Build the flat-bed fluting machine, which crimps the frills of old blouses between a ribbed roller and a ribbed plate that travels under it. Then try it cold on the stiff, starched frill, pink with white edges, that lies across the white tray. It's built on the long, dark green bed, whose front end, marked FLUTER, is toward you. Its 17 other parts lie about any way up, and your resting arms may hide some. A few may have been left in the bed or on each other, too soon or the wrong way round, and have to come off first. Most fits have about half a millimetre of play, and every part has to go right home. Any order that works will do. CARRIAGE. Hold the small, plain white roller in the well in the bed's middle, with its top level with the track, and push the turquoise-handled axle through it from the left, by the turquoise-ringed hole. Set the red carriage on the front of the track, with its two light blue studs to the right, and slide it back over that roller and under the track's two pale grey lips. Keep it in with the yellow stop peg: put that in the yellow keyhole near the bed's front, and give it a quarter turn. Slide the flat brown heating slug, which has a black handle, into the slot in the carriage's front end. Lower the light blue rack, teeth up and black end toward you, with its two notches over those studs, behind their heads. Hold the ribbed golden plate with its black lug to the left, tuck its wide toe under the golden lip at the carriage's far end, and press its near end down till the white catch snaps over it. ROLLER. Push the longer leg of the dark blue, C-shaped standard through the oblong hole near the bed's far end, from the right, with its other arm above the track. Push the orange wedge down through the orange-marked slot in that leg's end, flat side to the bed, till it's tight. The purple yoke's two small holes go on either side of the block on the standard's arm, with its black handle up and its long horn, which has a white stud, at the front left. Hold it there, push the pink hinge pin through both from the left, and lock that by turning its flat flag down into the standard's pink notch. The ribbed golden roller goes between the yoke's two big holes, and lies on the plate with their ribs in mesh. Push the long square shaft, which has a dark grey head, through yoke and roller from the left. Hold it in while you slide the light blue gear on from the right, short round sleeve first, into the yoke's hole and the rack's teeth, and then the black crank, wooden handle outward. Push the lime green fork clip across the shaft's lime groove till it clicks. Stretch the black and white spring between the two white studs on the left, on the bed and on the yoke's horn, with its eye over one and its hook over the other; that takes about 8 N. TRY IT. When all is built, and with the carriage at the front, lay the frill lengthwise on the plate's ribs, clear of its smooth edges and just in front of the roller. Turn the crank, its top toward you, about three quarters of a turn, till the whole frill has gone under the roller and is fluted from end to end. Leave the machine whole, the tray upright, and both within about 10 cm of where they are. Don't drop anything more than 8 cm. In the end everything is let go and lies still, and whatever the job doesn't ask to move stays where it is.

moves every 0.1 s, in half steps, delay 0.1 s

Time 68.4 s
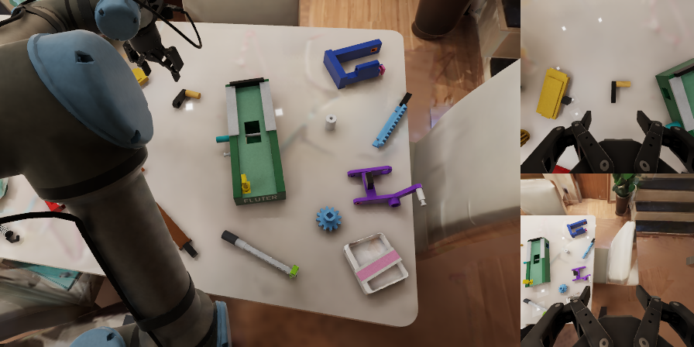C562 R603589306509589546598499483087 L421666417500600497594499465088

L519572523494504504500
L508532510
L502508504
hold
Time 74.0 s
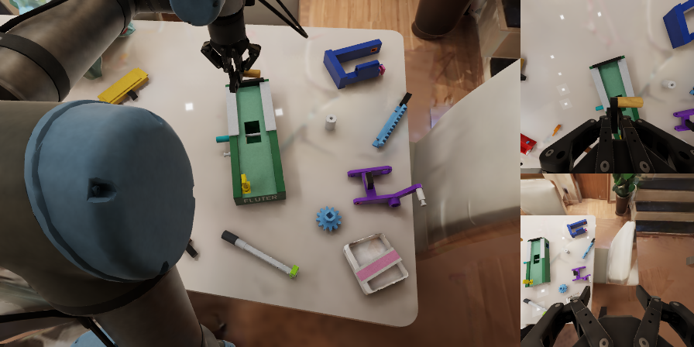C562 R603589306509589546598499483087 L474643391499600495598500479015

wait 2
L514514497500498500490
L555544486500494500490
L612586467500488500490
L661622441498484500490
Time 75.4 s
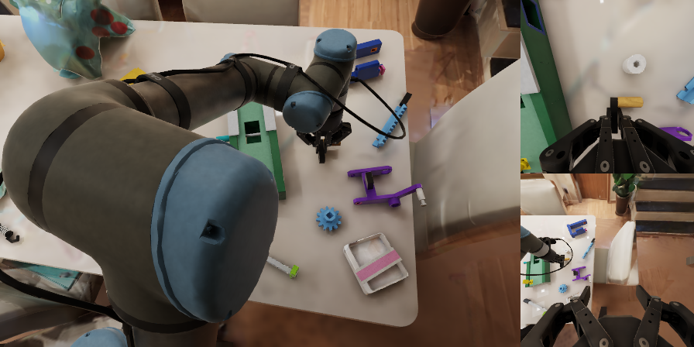C562 R603589306509589546598499483087 L524683363500600494600500498015

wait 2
L500504500
L502506500
L502508500
L502508500
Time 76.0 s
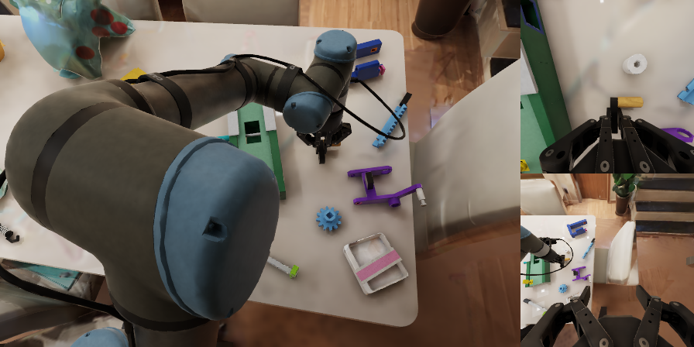C562 R603589306509589546598499483087 L524684363500600494600500498015

L500506500
L500506498
L500506498
L500506498
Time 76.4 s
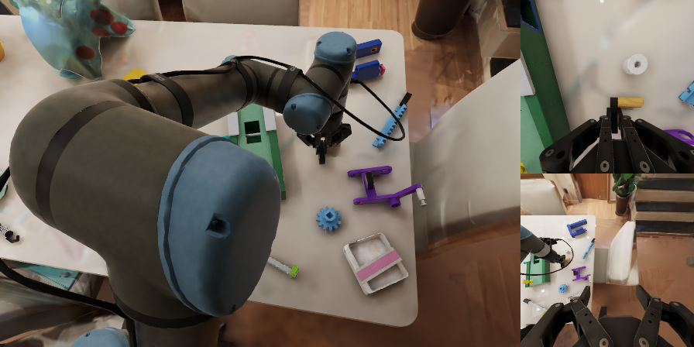C562 R603589306509589546598499483087 L524685363500600494600500498015

L500506498
L500506498
L502508498502500498490
L502508498
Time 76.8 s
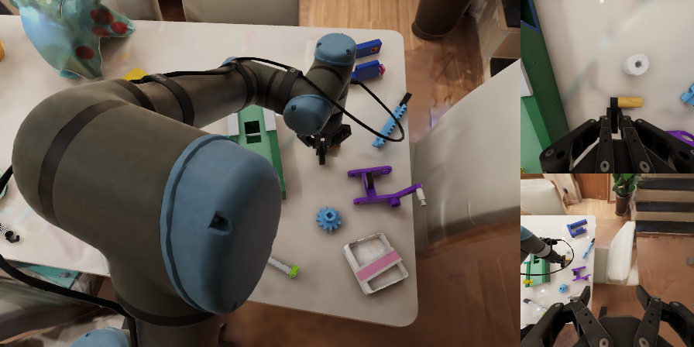C562 R603589306509589546598499483087 L524686363500600494600500498015

L502508498
L500504498
L500506498
L500504498
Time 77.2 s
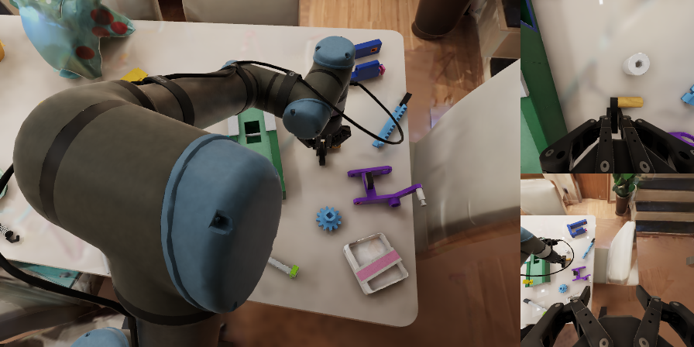C562 R603589306509589546598499483087 L525687363500600495600499498015

hold
hold
hold
L500500498500500500515
L500500498500500500515
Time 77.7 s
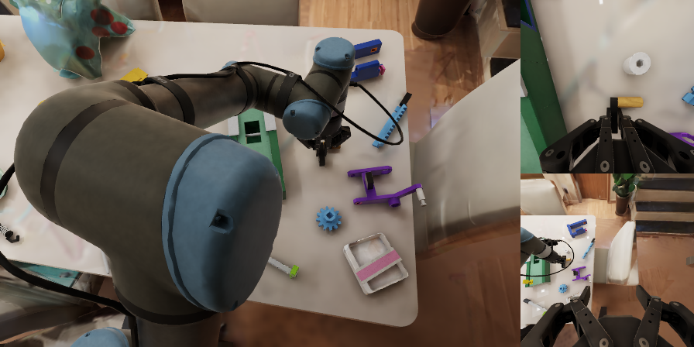C562 R603589306509589546598499483087 L524687363500600495600499498015

L500500498500500500515
L500498500500500500509
L500486502
L500474502
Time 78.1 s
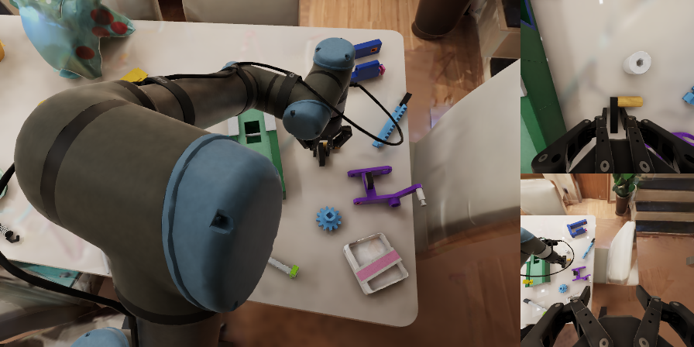C562 R603589306509589546598499483087 L524688363500600495600499498030

L500464504
L500474502
L500474502500500500506
L500472502500500500506
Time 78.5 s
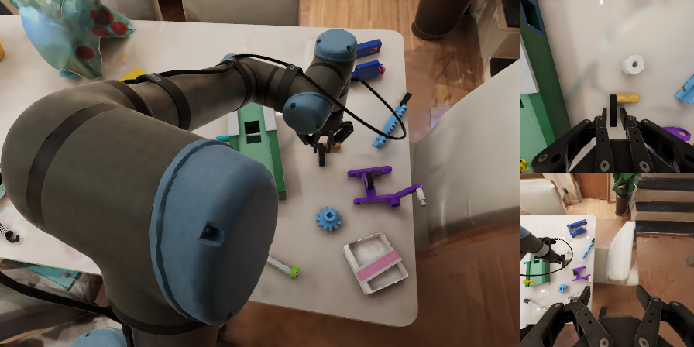C562 R603589306509589546598499483087 L525683363500600495600500498030

L500464504500500500506
L500474504
L500486504
L500496502
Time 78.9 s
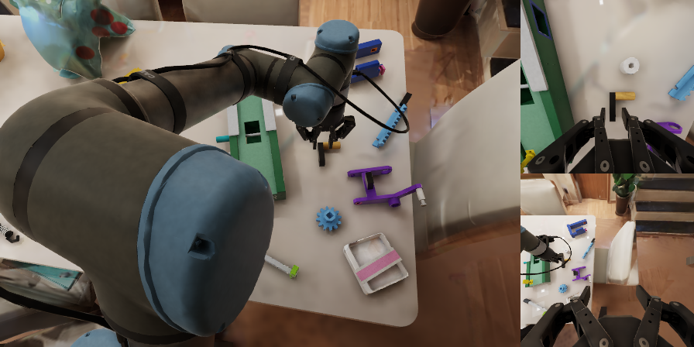C562 R603589306509589546598499483087 L525679363500600495600500497036

L500496502
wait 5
L498500500
L492498504500504500500
L482494507500510498500
L471490511500518498500
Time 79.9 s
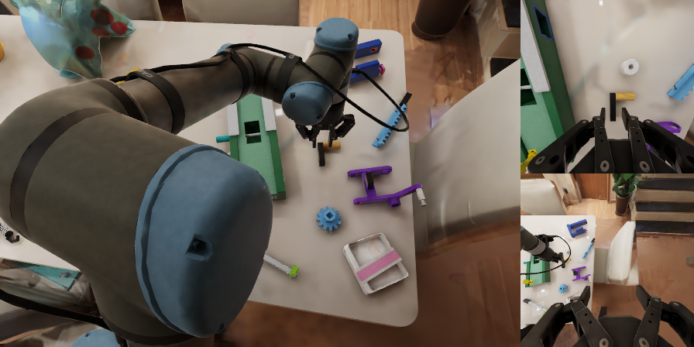C562 R603589306509589546598499483087 L524678364500600495600499496036

L461488512500522496500
L455484514500526494500
L447484516500530494500
L443480517502534494500
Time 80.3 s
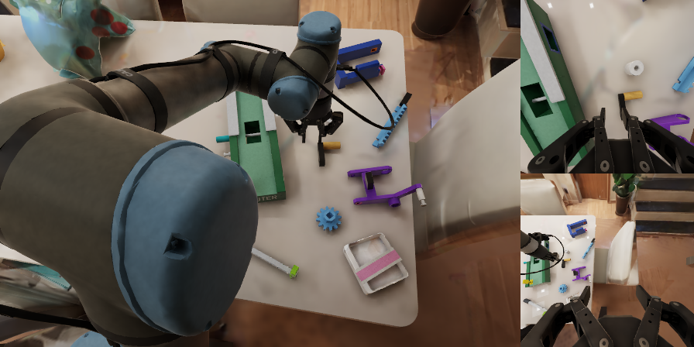C562 R603589306509589546598499483087 L517675367502600495598497482036

L439480517502536494500
L433478517502540492500
L431478517502542492500
L429478513504542492500
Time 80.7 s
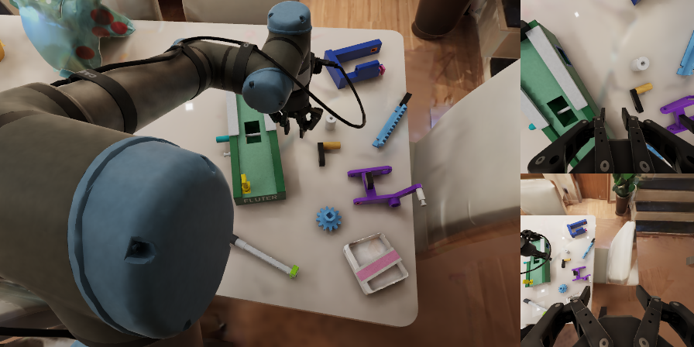C562 R603589306509589546598499483087 L506671370506600495591493460036

L429478511504542492500
L430478509504542492500
L430480509504542494500
L432482505506540494500
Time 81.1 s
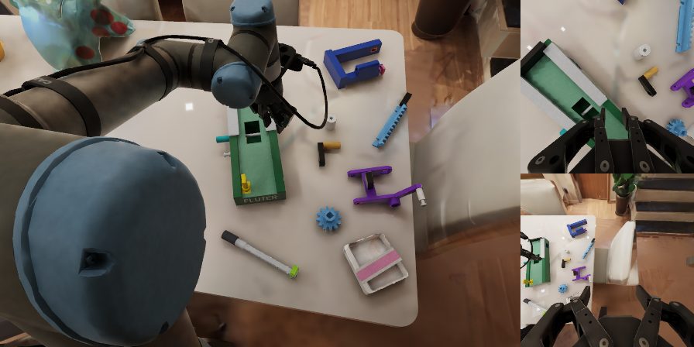C562 R603589306509589546598499483087 L495667372509600496579491439036

L436482503506540494500
L442484501506538494500
L446486502506534496500
L452490498504530496500
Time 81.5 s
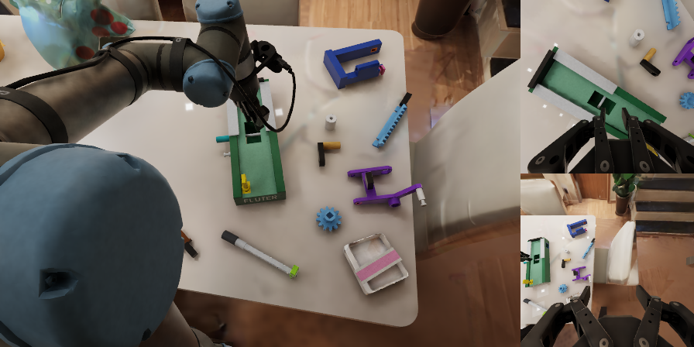C562 R603589306509589546598499483087 L483664373512599497561491421036

L460490498504524496500
L468492499504520498500
L476494497504514498500
L484498499502510500500
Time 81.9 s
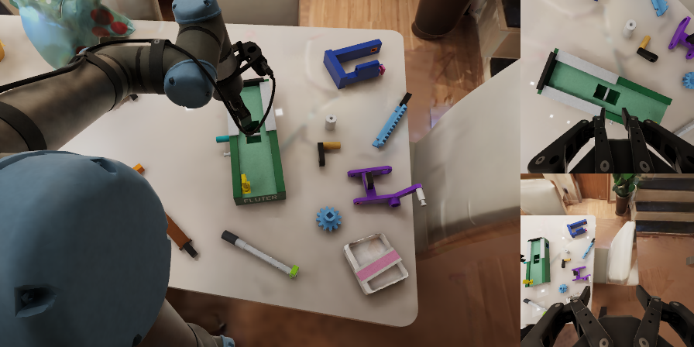C562 R603589306509589546598499483087 L475661373513599498546492412036

L494500498
hold
hold
hold
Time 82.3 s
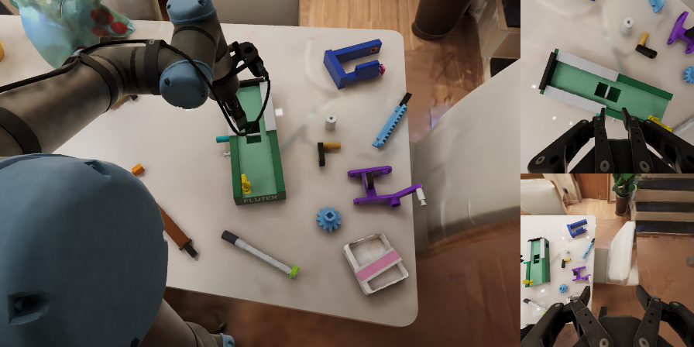C562 R603589306509589546598499483087 L473661373513599499543493410036

hold
L496506502500502500500
L484516505502510498500
L465528510504522498500
L451540512506530496500
L443544513508536498500
L441546511508536496500
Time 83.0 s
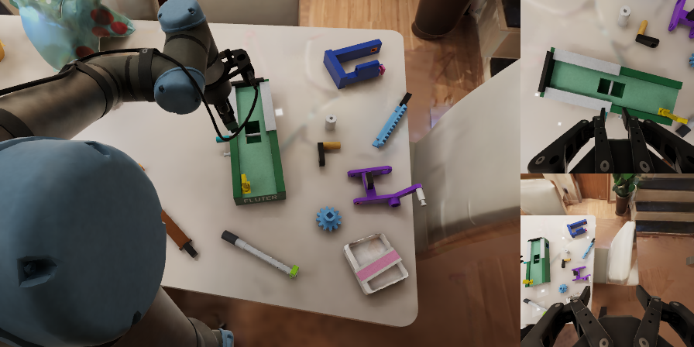C562 R603589306509589546598499483087 L467666374514599500531495405036

L444544509508536498500
L454536506506528498500
L470524503506518500500
L486512501502508500500
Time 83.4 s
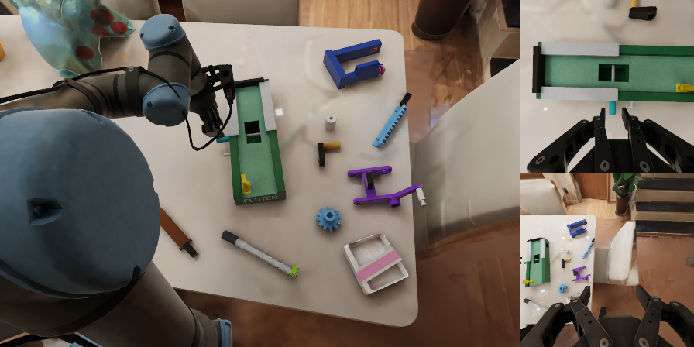C562 R603589306509589546598499483087 L459672376515599501512499401036

L496506500
hold
hold
hold
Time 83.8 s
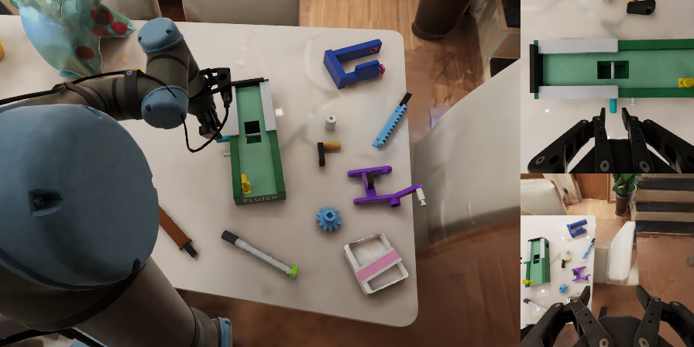C562 R603589306509589546598499483087 L457674376515599501509500400036

L500508500
L500514498
L502520498
L502518498
L502516498
L502512498
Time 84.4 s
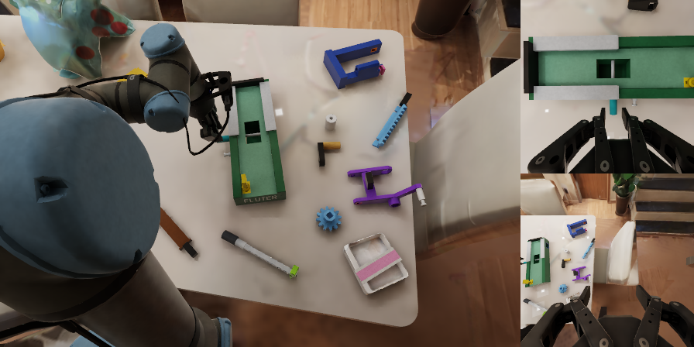C562 R603589306509589546598499483087 L457676376515599501509500400036

L504512498
L504512500
L504512500
L502510500
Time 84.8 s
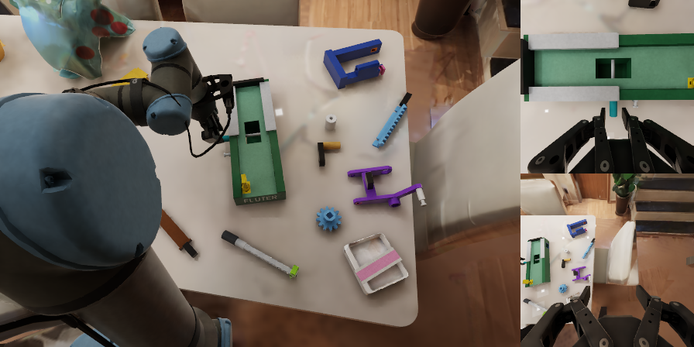C562 R603589306509589546598499483087 L457679376515599501509500400036

L502510498
L502508498
L502508498
L502506500
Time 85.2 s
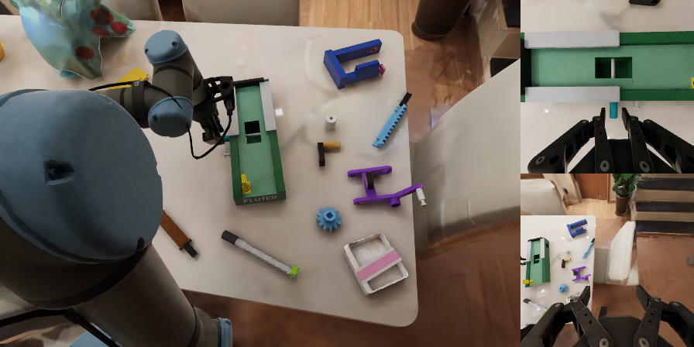C562 R603589306509589546598499483087 L458680376515599501509500400036

L502508498
L502506500
L502506498
L502506500
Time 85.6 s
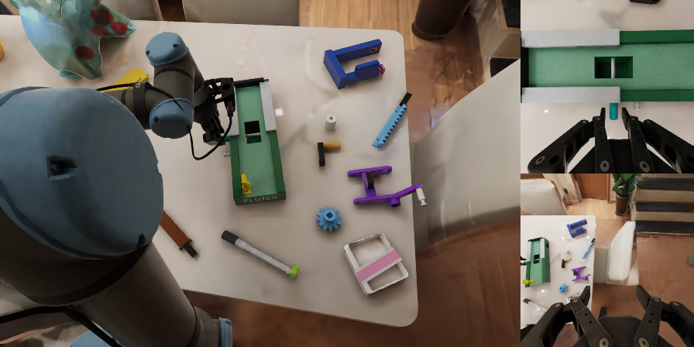C562 R603589306509589546598499483087 L458681376515599501509500400036

L502506500
L502506500
L502506500
L504506498
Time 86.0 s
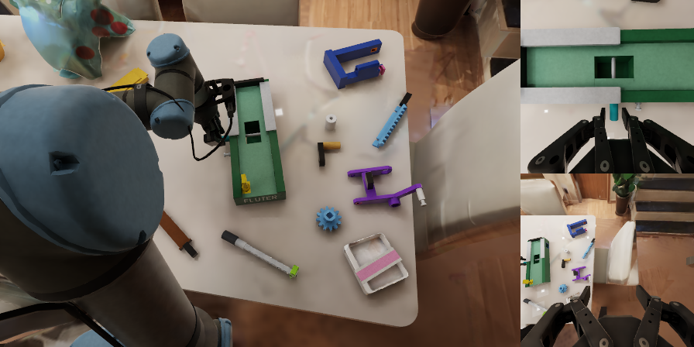C562 R603589306509589546598499483087 L458682376515599501509500400036

L504508498
L502506498
L500504500
hold
